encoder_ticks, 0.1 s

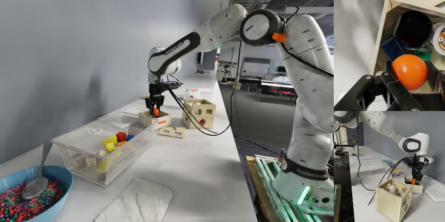R joints -10 29 -11 -94 6 123 0, 641 -223 66, -1 -1 -100, 36 93 -1, 50. Camera 365 617 354, 23 -93 -30, -96 -26 8
1933,2380,1928,983,2111,3444,2046,50

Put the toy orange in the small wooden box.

1932,2382,1929,975,2115,3458,2043,10
